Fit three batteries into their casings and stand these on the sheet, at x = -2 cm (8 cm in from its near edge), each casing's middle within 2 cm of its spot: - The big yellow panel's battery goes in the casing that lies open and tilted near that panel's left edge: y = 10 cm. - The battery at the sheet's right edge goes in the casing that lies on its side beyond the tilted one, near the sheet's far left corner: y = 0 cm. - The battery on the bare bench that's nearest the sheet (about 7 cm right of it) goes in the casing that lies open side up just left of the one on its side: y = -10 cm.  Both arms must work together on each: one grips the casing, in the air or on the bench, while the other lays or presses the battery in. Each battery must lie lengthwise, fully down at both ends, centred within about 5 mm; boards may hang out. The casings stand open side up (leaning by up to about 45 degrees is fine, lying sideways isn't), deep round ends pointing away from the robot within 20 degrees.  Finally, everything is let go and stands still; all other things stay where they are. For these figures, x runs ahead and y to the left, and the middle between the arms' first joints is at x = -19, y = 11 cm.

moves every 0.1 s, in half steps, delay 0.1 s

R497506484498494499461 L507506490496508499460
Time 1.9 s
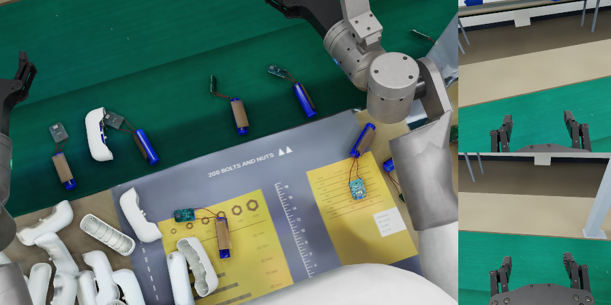C572 R526670380458527586590497544072e583665248 L417672344483525595599503517073e450668204

R493512470494488498461 L514512477492516498460
R488528439489476494473 L521524452485532500460
R481538414486468491492 L531532434479544500460
R481548400485464487500 L530538424475548505471
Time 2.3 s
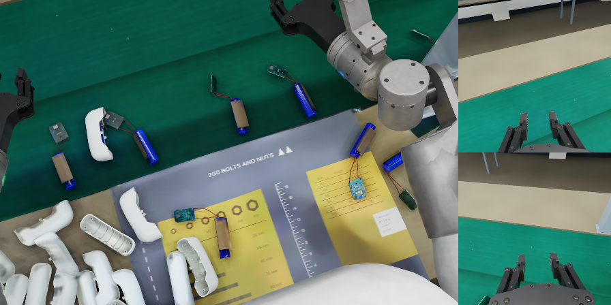C572 R523673372448532579583498556035e588664246 L423675338502532595600502498022e444666199

R479548395485460487500 L533538422475552507487
R480548395485460487500 L535542421475552507500
R480548395486462485500 L533544420476552509500
R479548395488460484500 L537544422477552512500
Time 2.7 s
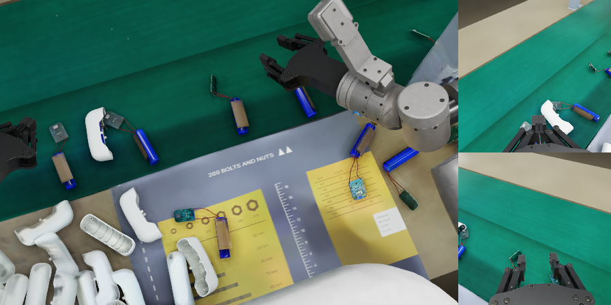C572 R518684348430546555561499579034e602659242 L433684320538550578589501455000e425656191

R477548394488460484500 L535544423477552514500
R478548397490460484500 L536538432481554515500
R478546397491460482500 L534534437484554516500
R481542408493456483500 L532528451489556515500
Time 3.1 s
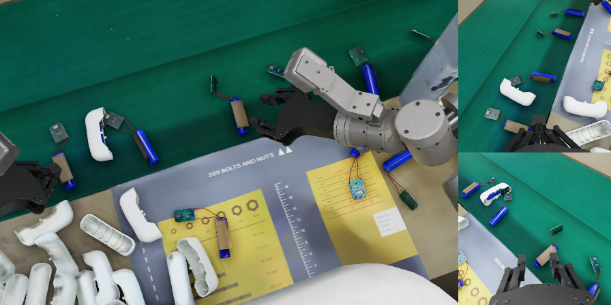C572 R513692329424557532539499592034e611654243 L440691306557562554569500427000e413647191

R480534416496454486500 L531524462492556512500
R485528441499452489500 L527518475494556511500e462466568
R484522451499448491500 L526516483497558510500e467468578
R489516469502444492500 L522516484497560510500
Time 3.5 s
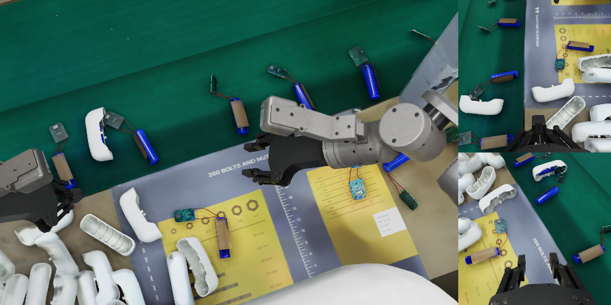C572 R509699311424565499500501600034e614649254 L448696297568570520527500404000e405640205

R488512477504442495500 L525514487499558510500
R490512484504444495500 L527512488499558510500
R488512484504444495500 L522514484500558513500
R487510481503442497500e455480591 L517516485502558513500
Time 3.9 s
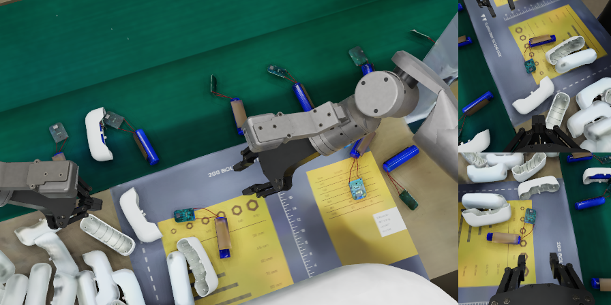C572 R507702305433567469458500591034e609647271 L455699293566574490485500401000e401629223

R487510481503442497500e451476589 L524514484503560511500
R490512484506442495500 L521514486503560511500e519432600
R486510483505444497500 L521514486503560509500
R487510481503442497500e436430604 L521514486505560510500
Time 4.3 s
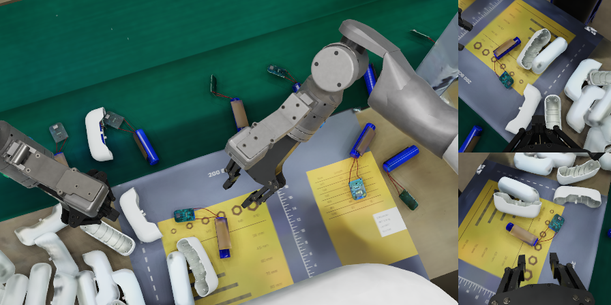C572 R505704300450569447428500569034e599643286 L460701290555578468449501414000e403618240

R495512484506440495500e424420602 L524514484506558508500
R496514486508442494500 L524514484506558508500
R494514486508442494500 L523514486506556506500e549472564
R493514483508442496500 L518510491505542506500
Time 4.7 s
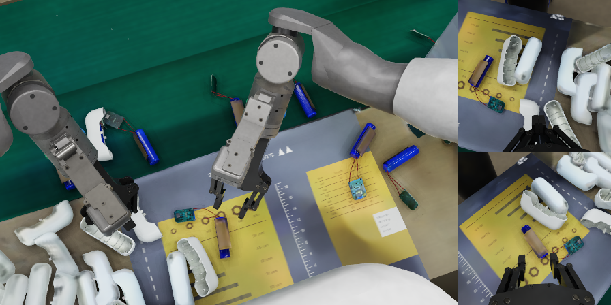C572 R503707294476570433406499533034e583630303 L466704287534581453418501443000e411612254

R496514486509444499500 L508506494503528505500
R498510493507460498500 L503504497501512503500
R499506497505474497500e436468509 Le514470517
R500504500503488499500e465480504 Le510470516
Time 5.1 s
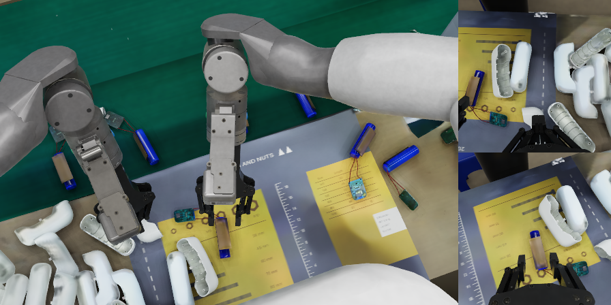C572 R502709290501573431400499498034e564621309 L468705285525583450410501457000e416609260

R501502503 L491500501
hold
hold
hold
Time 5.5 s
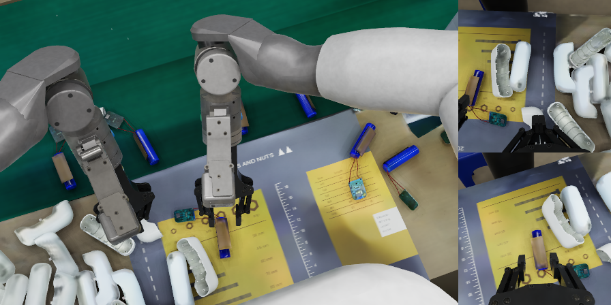C572 R502709290502573432400500496034e561619309 L467705285524583449409500458000e417606261

hold
hold
hold
hold
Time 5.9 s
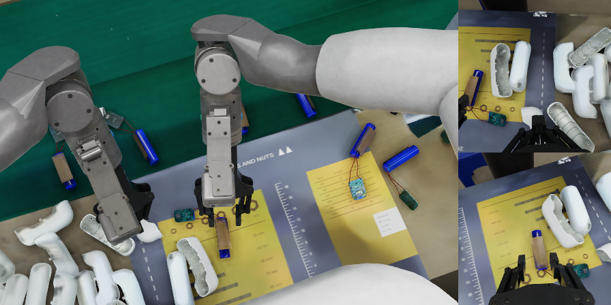C572 R502709291502573432400500496034e560619309 L467705285524583449409500458000e417606261

R498522487506490500500
R496544474513482500500
R495542469506488500500
R501534477e472498495 Le514470515
R503528490e473490498 Le519462521
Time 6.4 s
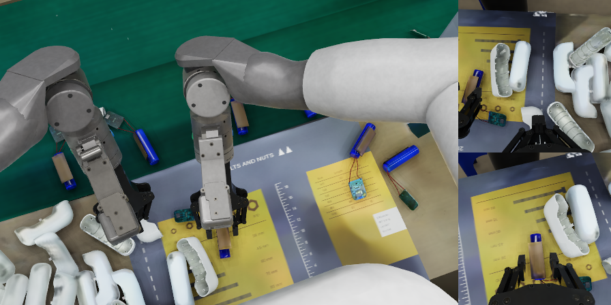C572 R500717286506576435401499490034e557620308 L468705285525583450410501457000e417605262

R506520500 L492500500
R502510501500498500466
R500504500500498500466
R501502498501500498478
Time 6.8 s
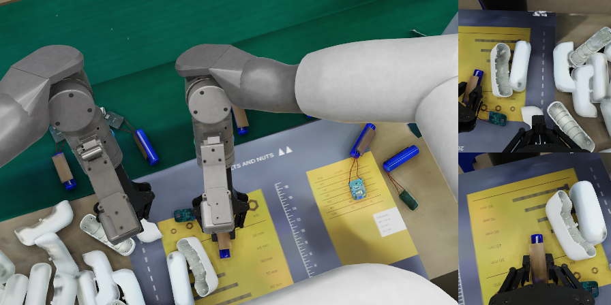C572 R501719286507577436401499489017e555620308 L467706285523583450409500458000e419602263

R501502498500500500484
R501502498500500500484
R501502498500500500484
R501470503
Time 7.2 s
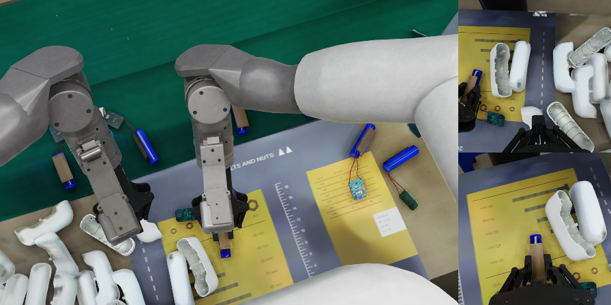C572 R501719286507577436401500489017e555618309 L467705285523583450409500457000e419601264

R500440508
R500430519500506500490e518434522 Le512484510
R502436521502514501490e523430522 Le512482510
R520460529504528499490 L532508477
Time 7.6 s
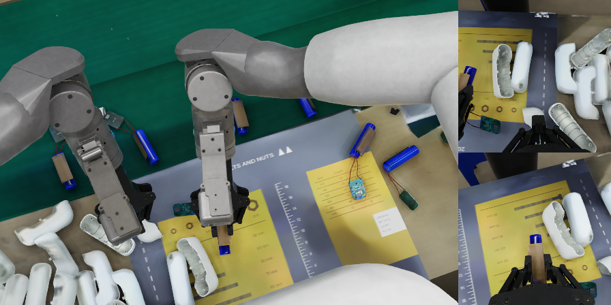C572 R501707288504576435400500494017e561611311 L467705285523583449409500458000e420600265

R526476529502542501490 L574516452
R535490528500552500490 L593520439499498497500
R534494525500558500490 L588522442
R538496525498558499490 L565524453
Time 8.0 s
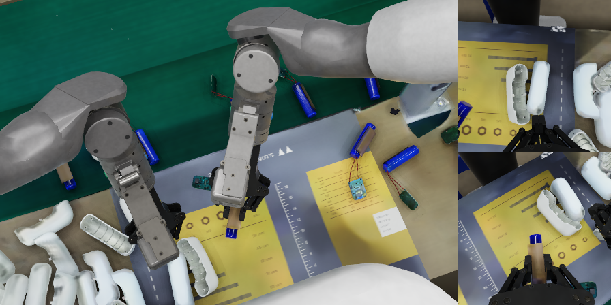C572 R507705294481577439405500530017e577604313 L483709276524583450410499455000e422602266

R538496525497558501490 L547526464e510530503
R538498527499558502490 L524532478e504534499
R538496527500558500490 L516534482
R536496526500558500490 L513522498
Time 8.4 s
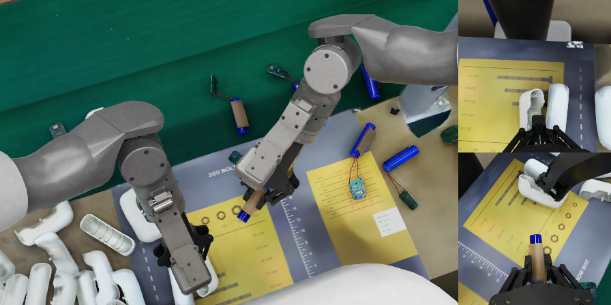C572 R514705299457577453426500567017e598601308 L489715271524583450410500456000e425606267

R536496526500558500490 L519510506
R536496524497560501490 L520504510
R536496524497560501490e582504440 L522502509
R538500520498556499490e574506437 L522502511
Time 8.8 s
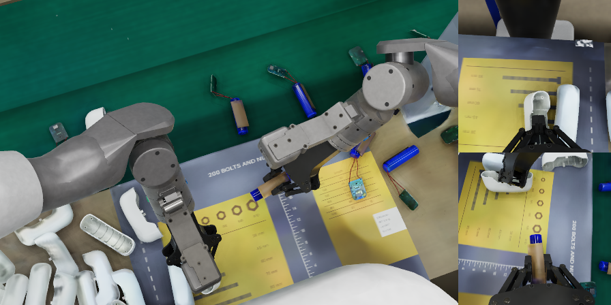C572 R522705306441577476461500592017e614600298 L493716272524583450410500456000e427609268

R533498521499554502490 L522502511
R525496514499540502490 L506482514
R517498507500526500490 L491462516
R505498506500512500490 L478466537501498498540
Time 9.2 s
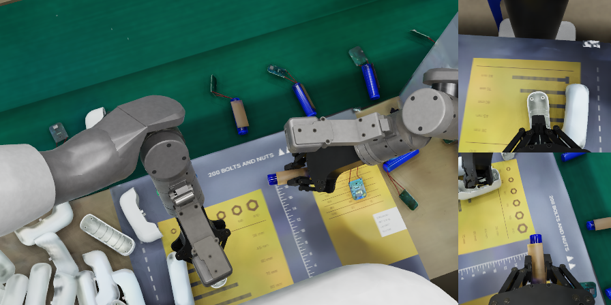C572 R527705309436577494491499600017e624600289 L495712274524583449410499456000e429608269

L474478550501498498540
L470488562502498501531
L472490562502498501512
L486496539e517486512
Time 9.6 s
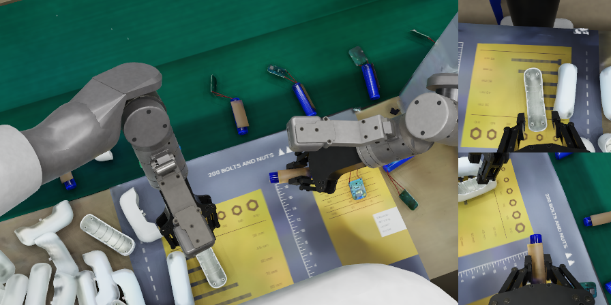C572 R527705309436577495492500600017e625600288 L489708285524583449410500456040e429606269

L497500516e512484508
hold
hold
hold
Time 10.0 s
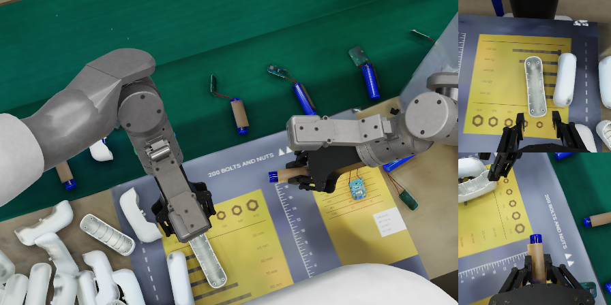C572 R527705310436577495492500600017e625600288 L488708286525583449410500456040e431605270

hold
hold
hold
hold
